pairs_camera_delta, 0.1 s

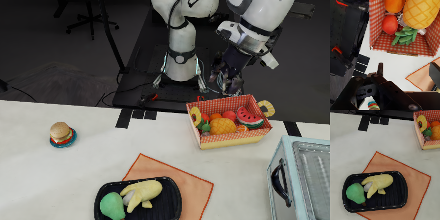R 163 -70 843, -34 64 69, 27 77 -58, 70. Camera 762, 0 -72 -69

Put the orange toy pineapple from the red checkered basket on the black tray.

position x=+13 y=+17 z=+8 rotation rx=-1.6 ry=+0.8 rz=+2.8 grip=+1
